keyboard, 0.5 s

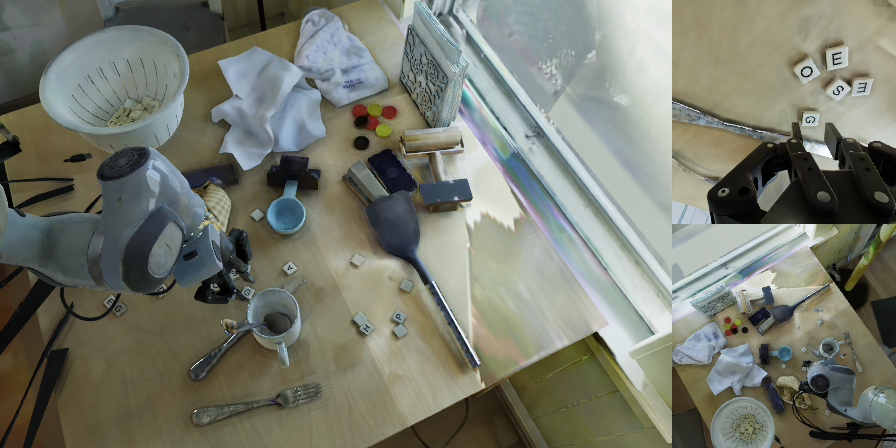R -152 863 316, 29 95 -12, 38 0 92, 31. Camera 897, 1 89 45, 100 -1 0

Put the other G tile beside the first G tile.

> d4 f10 s1 x1
